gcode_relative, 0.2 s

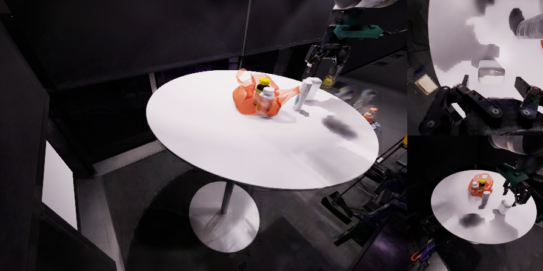R 616 -278 123, -2 -2 -100, 57 82 -2, 88. Camera 294 520 332, 65 -44 -62, -54 -84 3

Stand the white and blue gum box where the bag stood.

G91 G1 X-0.4 Y0.8 Z0.1 A0.0 B0.1 C0.2 S87.8
